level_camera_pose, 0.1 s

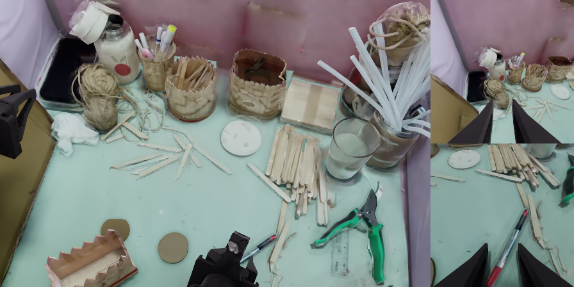R 40 780 219, 35 61 71, 90 1 -45, 37. L -276 540 386, 32 35 88, 94 0 -34, 22. Camera 812, 0 87 49, 100 0 0
R510695305535561571590501455037 L431635347532535588594500466022

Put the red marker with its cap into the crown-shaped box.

R511699304536561570589499455037 L431635347532535588594500466024
